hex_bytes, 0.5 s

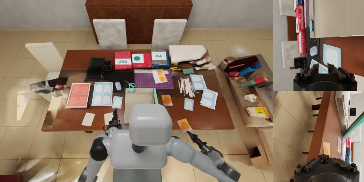R 494 1378 327, -48 40 78, -21 -92 34, 2. L -198 1297 522, 0 42 91, -2 91 -42, 26. Camera 1398, 0 87 49, 100 0 0

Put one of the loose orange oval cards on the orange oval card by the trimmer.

750B8C7B47F77FA808FFF800800800800800800B43
